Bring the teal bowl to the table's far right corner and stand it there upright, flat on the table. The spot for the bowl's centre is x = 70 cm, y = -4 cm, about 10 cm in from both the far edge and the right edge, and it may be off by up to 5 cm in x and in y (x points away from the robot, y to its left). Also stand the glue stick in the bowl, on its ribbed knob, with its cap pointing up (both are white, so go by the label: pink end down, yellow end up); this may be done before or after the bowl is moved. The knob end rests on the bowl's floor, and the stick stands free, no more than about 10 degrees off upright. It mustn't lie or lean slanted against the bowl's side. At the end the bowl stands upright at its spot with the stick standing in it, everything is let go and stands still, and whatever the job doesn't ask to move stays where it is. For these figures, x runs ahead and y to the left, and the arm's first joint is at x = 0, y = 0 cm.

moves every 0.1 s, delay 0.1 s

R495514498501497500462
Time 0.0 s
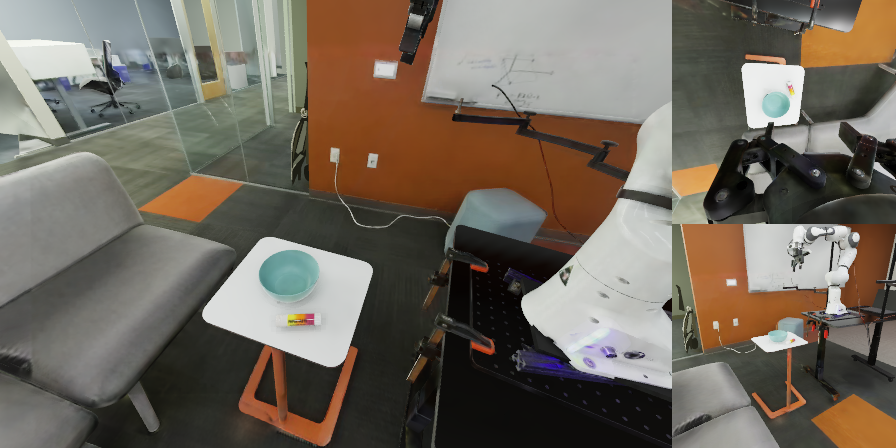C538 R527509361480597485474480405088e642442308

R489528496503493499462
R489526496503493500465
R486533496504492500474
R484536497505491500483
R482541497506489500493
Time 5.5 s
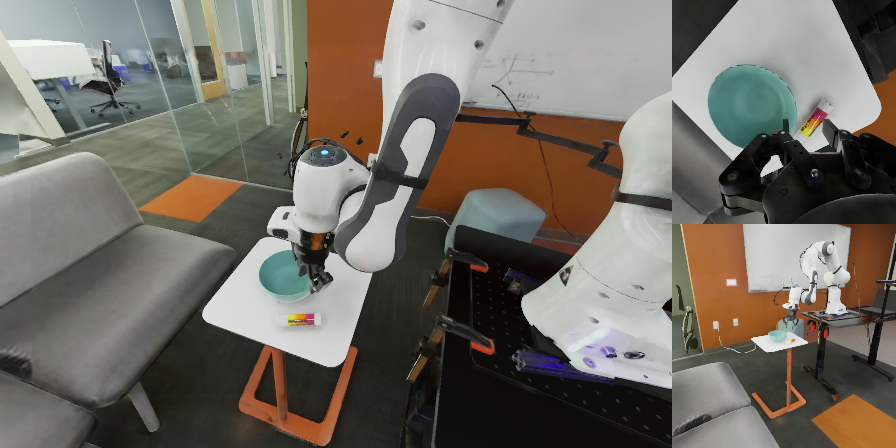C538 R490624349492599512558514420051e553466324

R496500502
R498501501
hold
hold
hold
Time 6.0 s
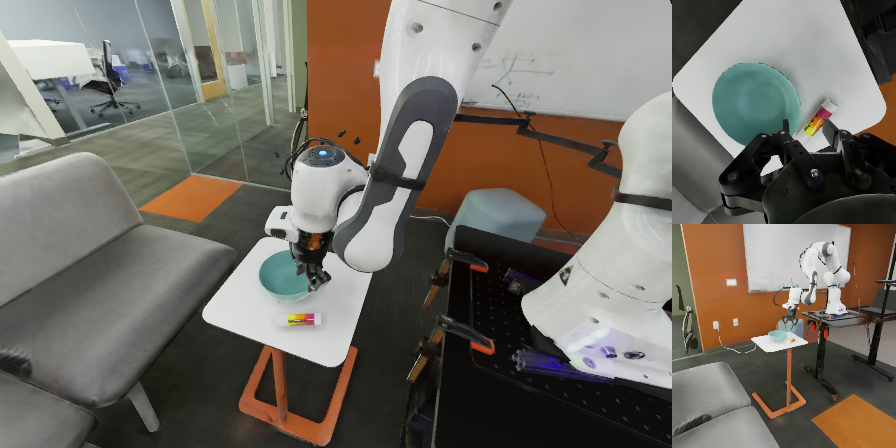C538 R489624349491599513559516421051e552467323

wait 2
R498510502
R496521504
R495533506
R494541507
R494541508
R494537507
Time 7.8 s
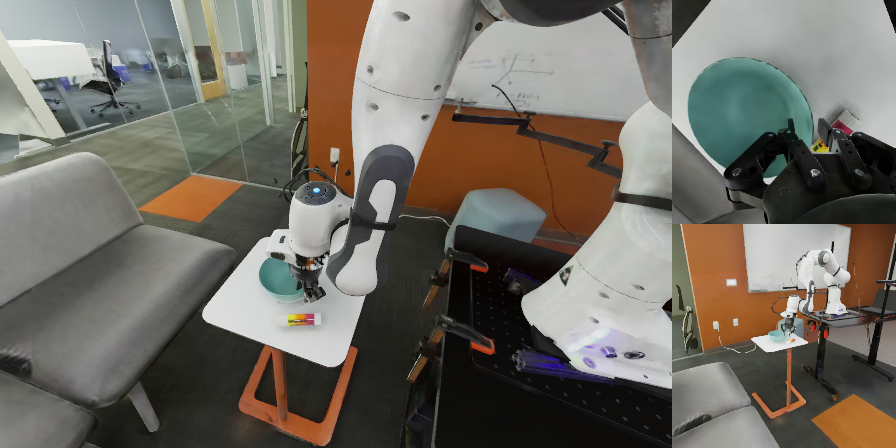C538 R487641353491599514560517422034e543482325

R500501498498501500471
R500501498498501500480
R500500499499500500489
hold
hold
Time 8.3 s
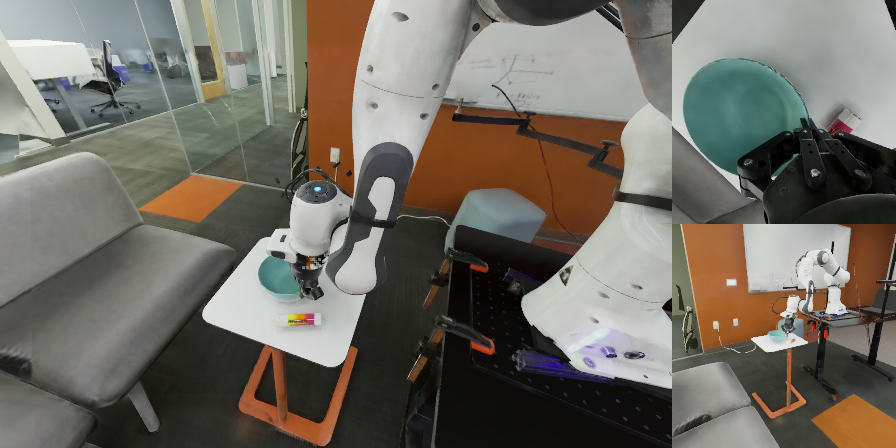C538 R486642352491599512559516421004e543482327

hold
hold
hold
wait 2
R501495499
R501489499
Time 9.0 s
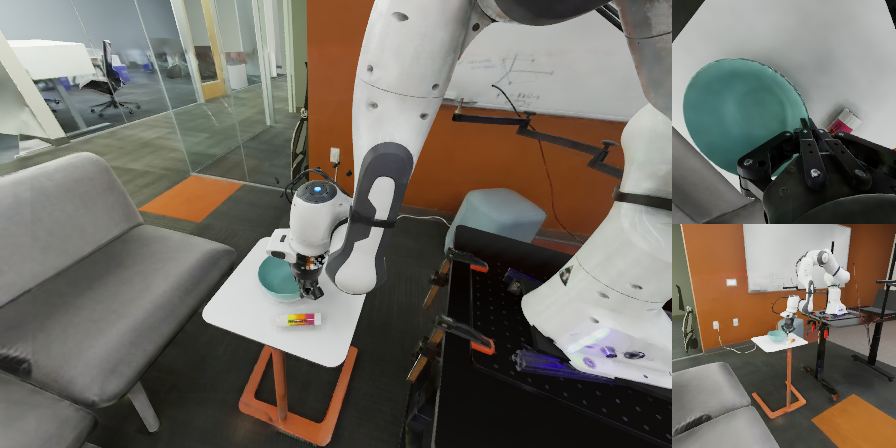C538 R486642352491599512559516421004e543481327

R501480499
R501470499
R502471500
R506476500
R509483500
R510488499
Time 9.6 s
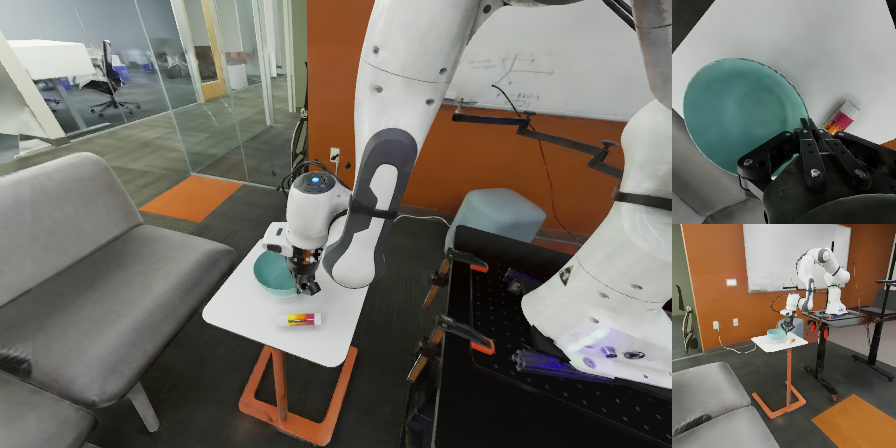C538 R484637352489599512560516421004e545478327

R510491500
R509491500
R507491500
R504492501
R502495501
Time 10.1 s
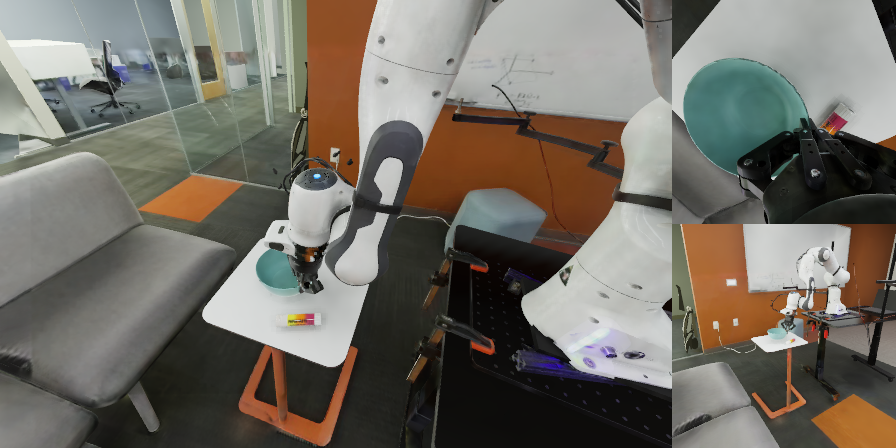C538 R486635352491599512560515421004e546476327

R501498501
hold
R500502501
R499502501
R499502501
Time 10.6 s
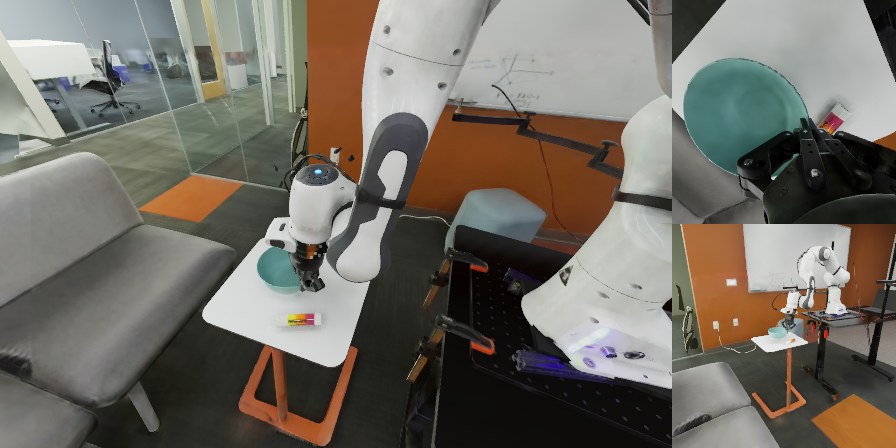C538 R487634352491599512560515421004e547475327

R498502501
R498502501
R498502501
R498502500
R498502500
R494502507
R489502513
R482502524
R476503533
R471504539
R468506540
R471507532498499501497
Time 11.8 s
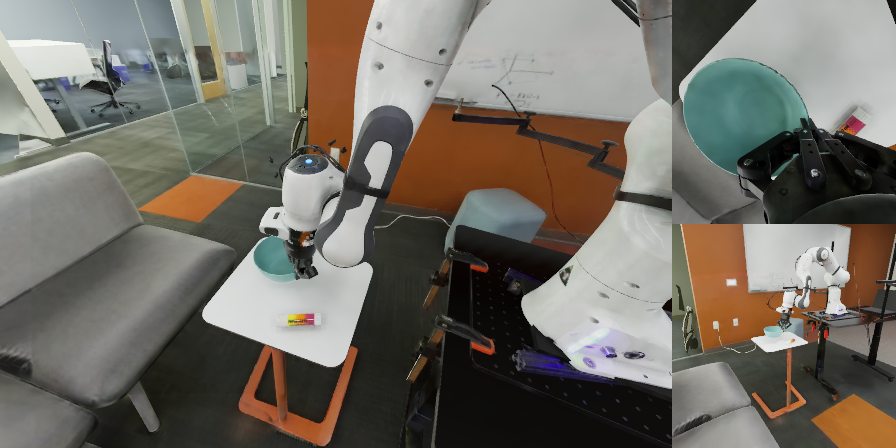C538 R483632360491599513559516421004e547476330

R471510529
R473512525
R475513522
R480511514
R484515508
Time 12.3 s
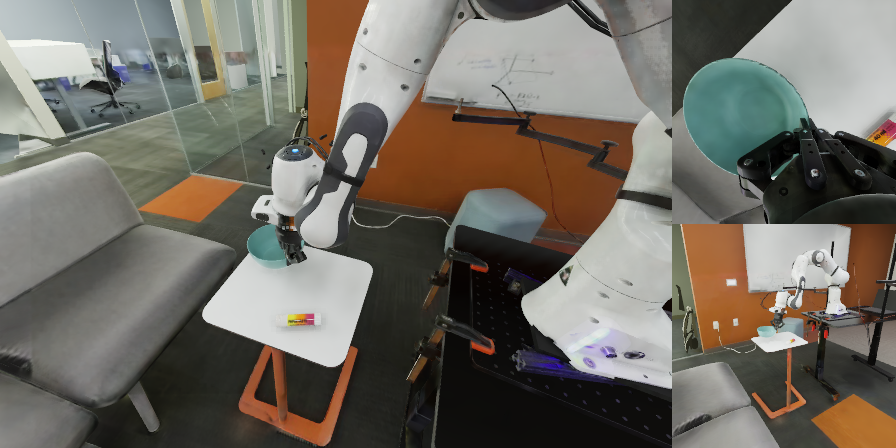C538 R474633374490599513559516421004e546482338

R487518504
R489520502
R490519502
R491516501
R492515500
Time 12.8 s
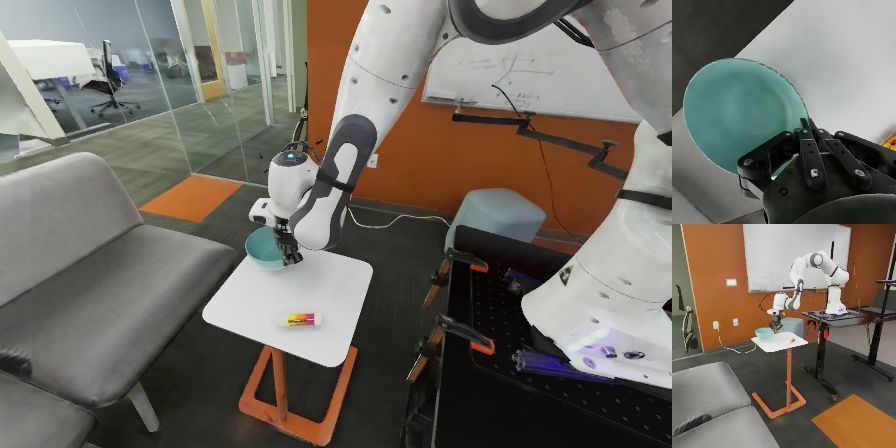C538 R472638376491599513559516421004e545486340

R492514499
R493514498
R493512498
R493510498
R493509498
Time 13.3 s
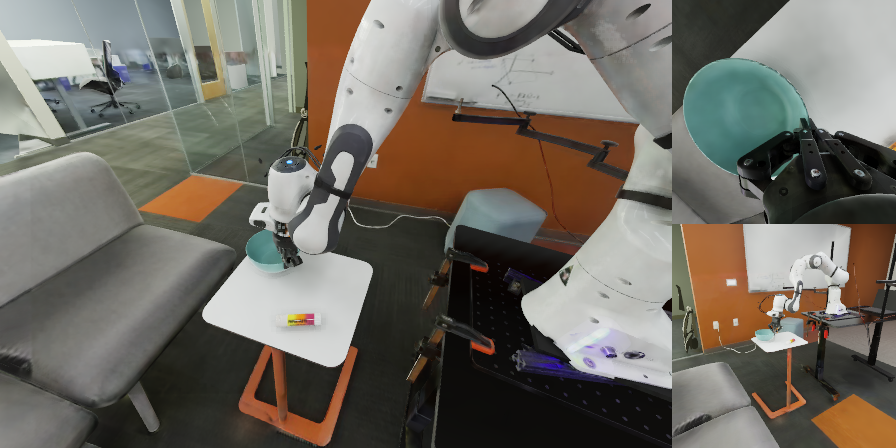C538 R471641377491599513559516421004e544489341

R493507498
R493506498
R494505498
R494505498
R495505498
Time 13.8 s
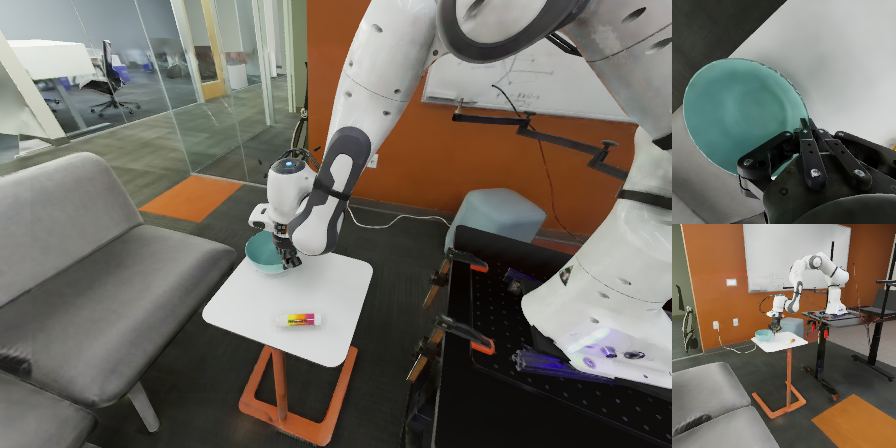C538 R471642377491599513559516421004e543490341

R497505498
R499504498
R500504498
R501504498
R501504498
R501504498
R501504498
R501504498
R501504498
R501504498
R501504498
R501504498500500500527
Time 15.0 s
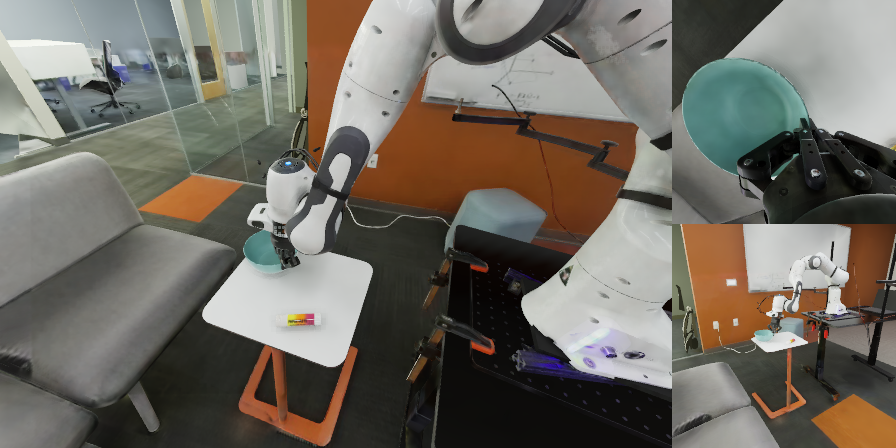C538 R470642377490599512559516421004e543491342

R501504498500500500527
R500504498500500500523
R499499502500501501515
R497494504501501501506
R497492503
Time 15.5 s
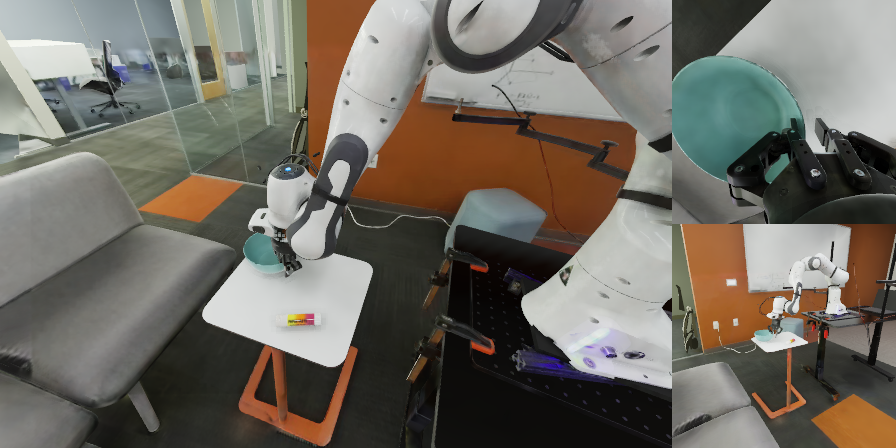C538 R470645376491599511560514421030e543493342

R499492502
R501494501
R502495501
R503495501
R504496500
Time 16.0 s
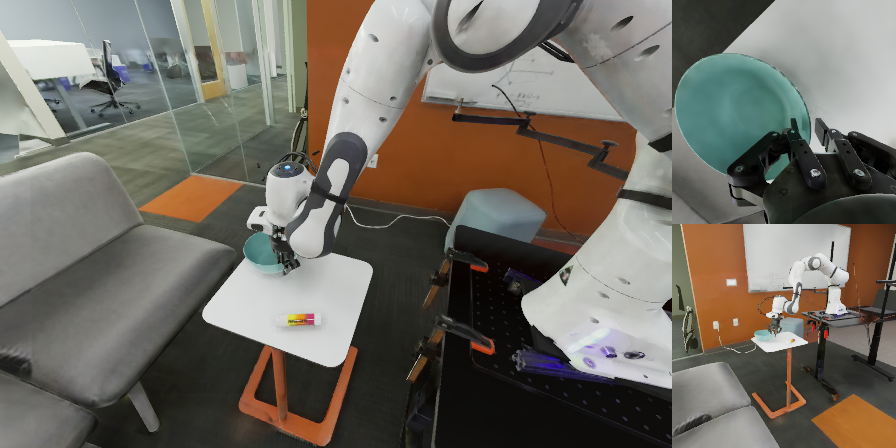C538 R469644376490599512560516421030e543492342

R504497499
R506486495500500500532
R507474493500500500532
R507466486500505495529
R508461480501510489521
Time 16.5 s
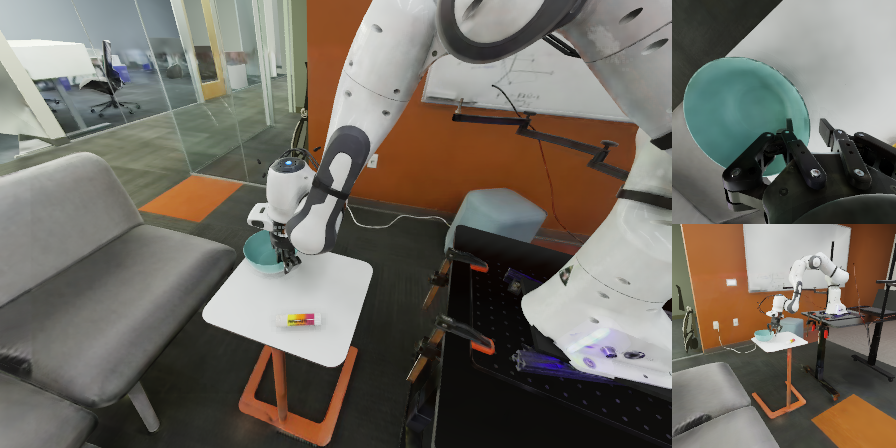C538 R469640376489599512559516421046e544490341

R510468470501514483512
R508476462502516481500
R506487459502517480500
R504496460503517480500
R502502464503517479500
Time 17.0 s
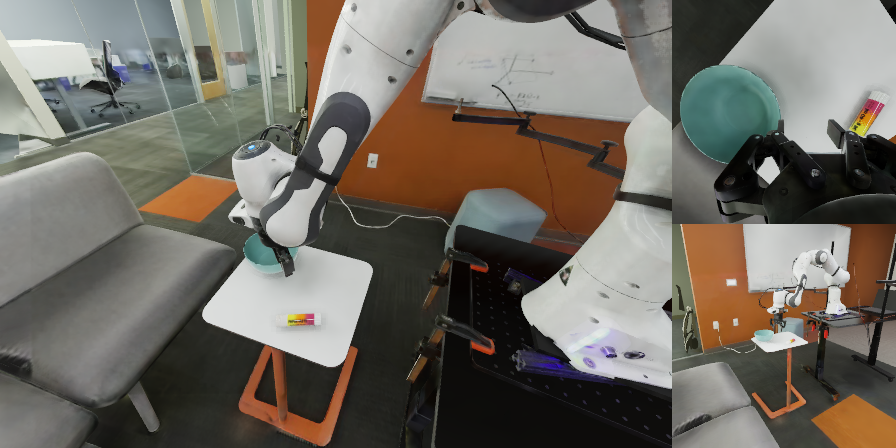C538 R473629364511598514547507412063e544482330

R500506466503517480500
R497510468503518480500
R495513468503518480500
R494516470503517481500
R493517473503515483500
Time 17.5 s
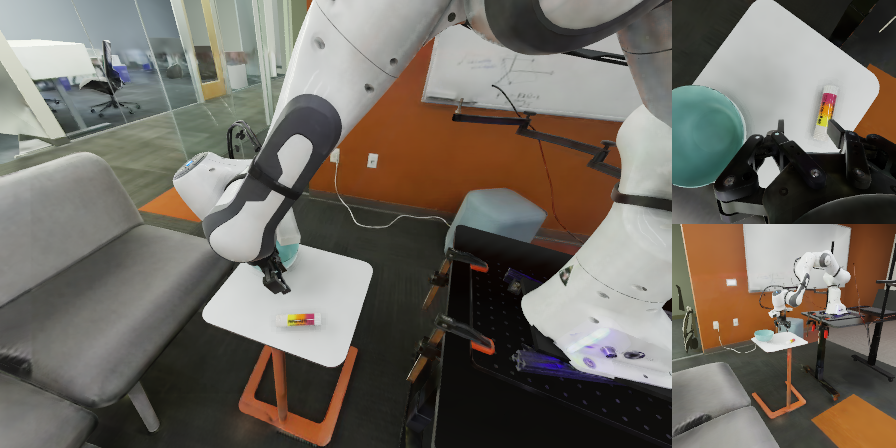C538 R476627350538592511528500404063e540487321

R493518477503512485500
R493516486502508490500
R493516489501507491500
R494514490501507492500
R494513490501507492500
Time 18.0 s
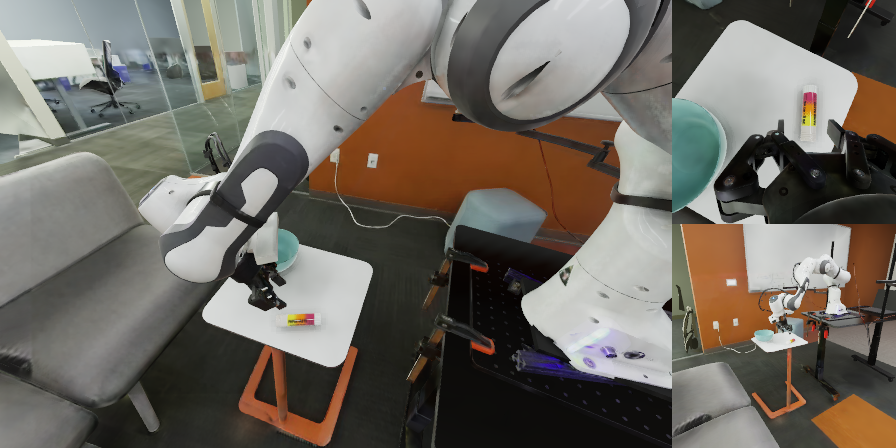C538 R476630342552585509516500401063e536499318

R494513490500506493500
R495513489500506493500
R496514489500506494500
R496513488500506494500
R496512491500504495500
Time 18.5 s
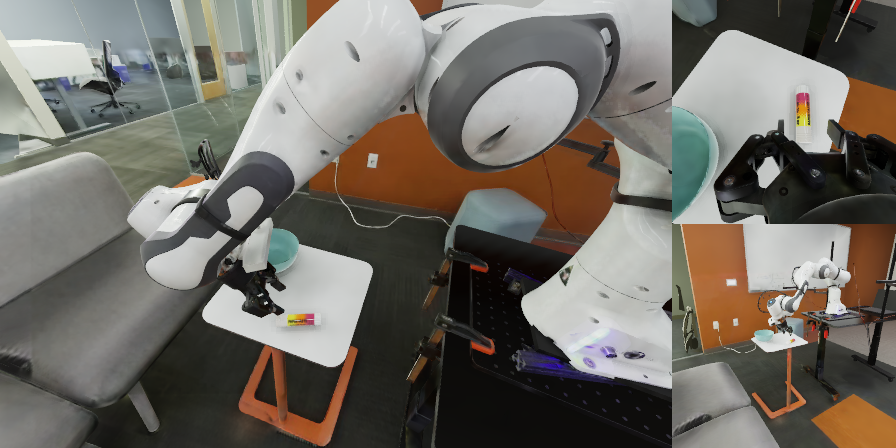C538 R476631339559581506510500400063e534507318

R496510493500503496500
R497509495500502498500
R497508495
R498506495
R498506496
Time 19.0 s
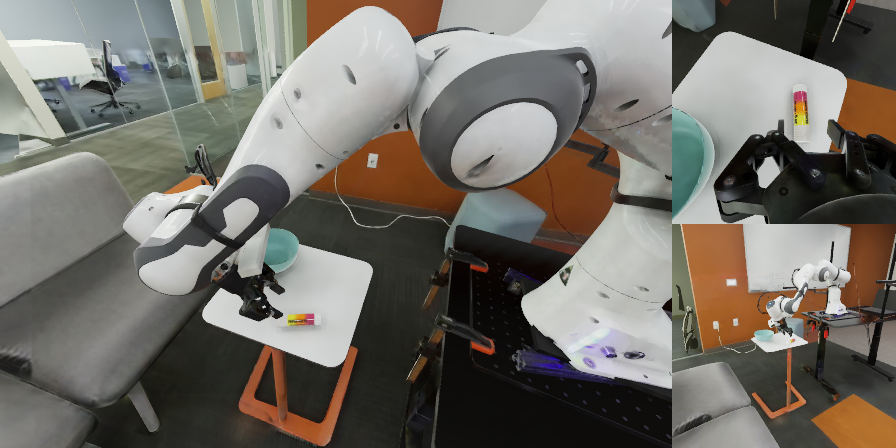C538 R476633338561579506508501400063e534512318

R497506497
R496504498
R495501499
R496498500
R497497500
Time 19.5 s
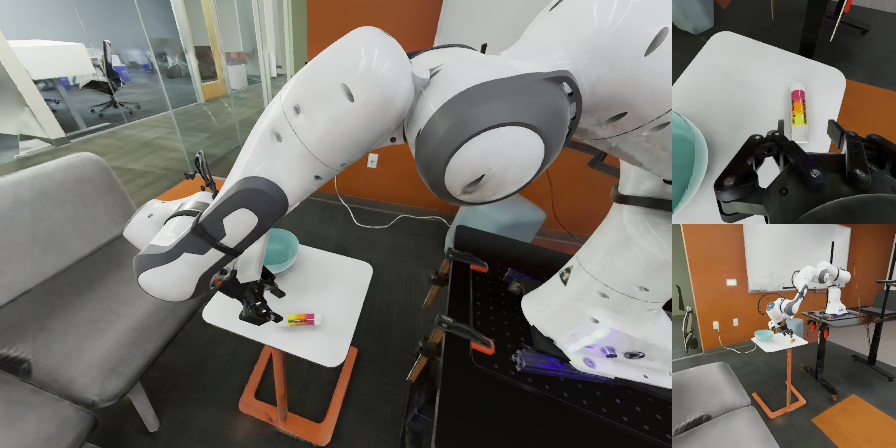C538 R476635337562578505507501400063e533515318

R499497501
hold
hold
hold
hold
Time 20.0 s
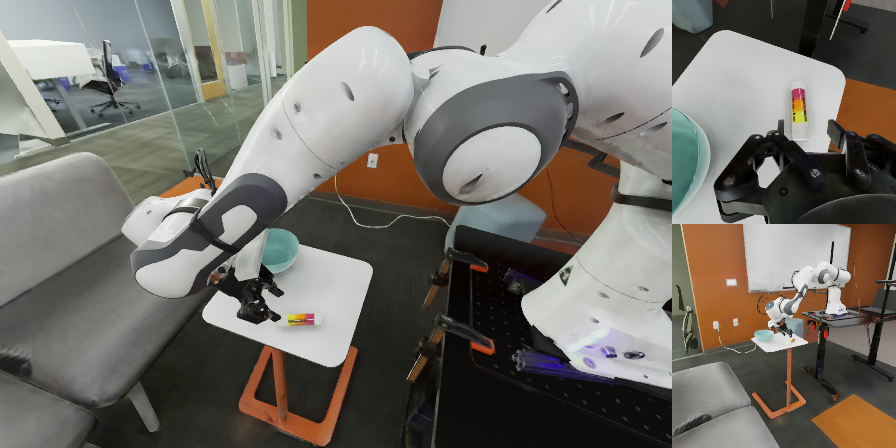C538 R475634337561579504507500400063e533516319

R502499499
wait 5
R507510500
R512520500500498500500
R516530501
R517538502
R515538503500497501500
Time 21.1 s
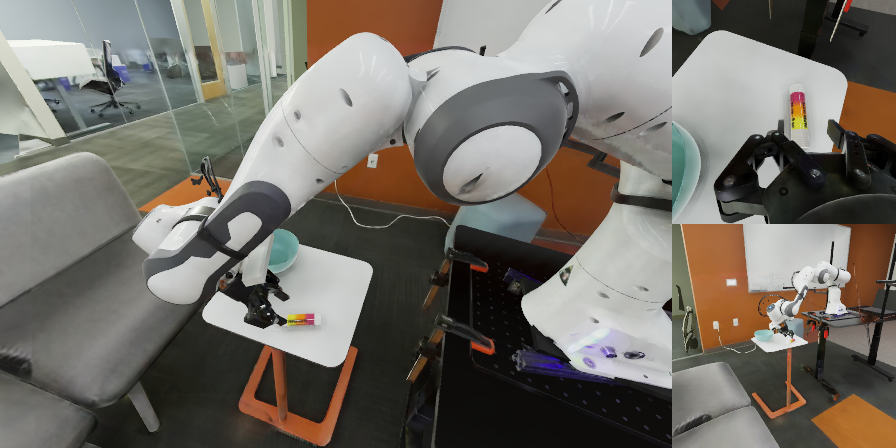C538 R479639337563578504507499400063e533516319

R512535503500497502500
R507528503500497502500
R503521503500497502500
R499514503500497502500
R496511503500497502500
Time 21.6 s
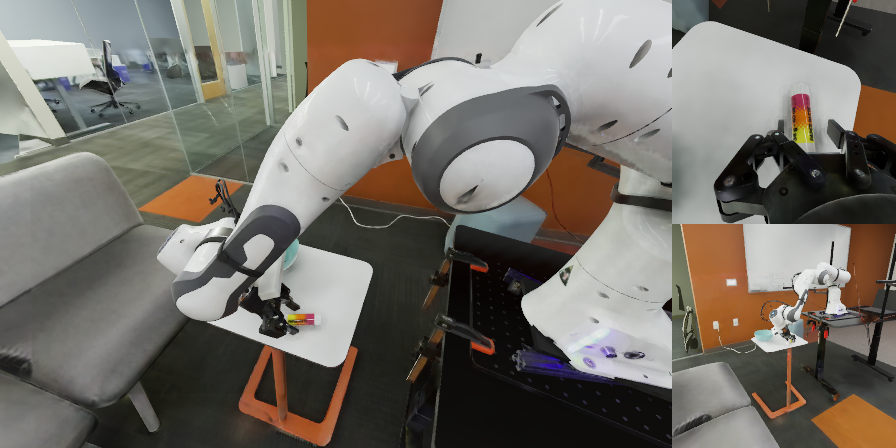C538 R485648337563577504507499400063e533518319

R495509504500497503500
R495508504501497503500
R496508504501498502460
R496507504500498502460
R496507504500498502460
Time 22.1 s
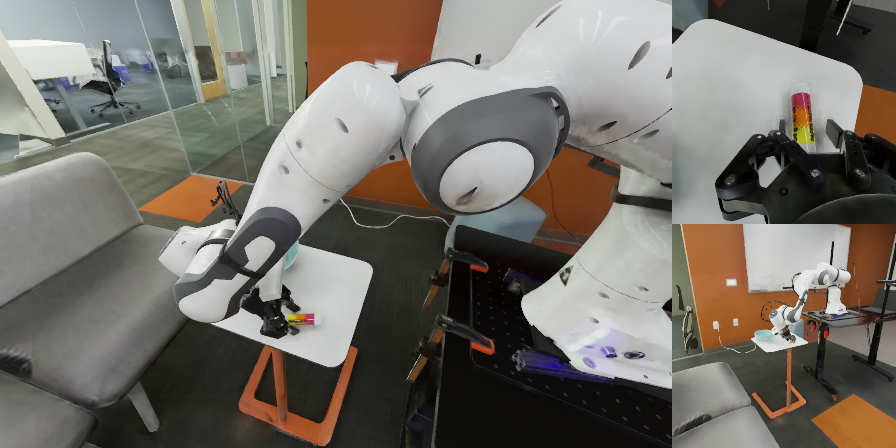C538 R485649337563578504507499400055e533519319

R496506503500498502460
R498505503500498501460
R499503503501498500468
R499503503501498500472
R499503503501499500472
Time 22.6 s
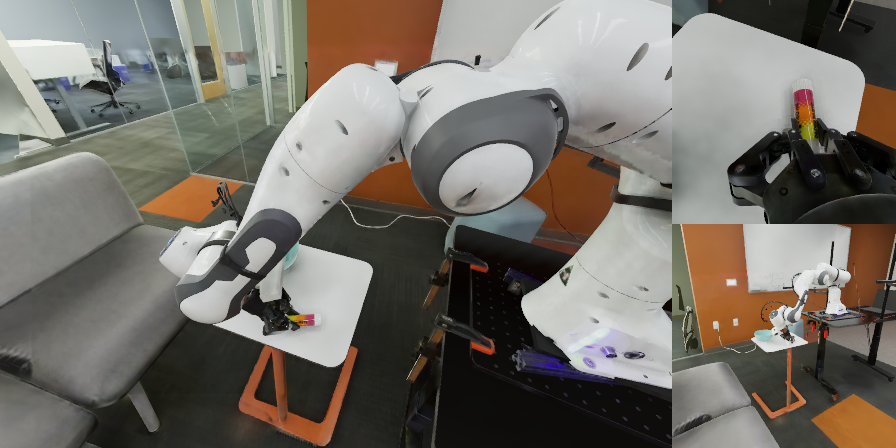C538 R484650337562578504508499400029e533519319

R499503503501499500472
R499503503
R499503503
R499503503
R499503502
R499491502
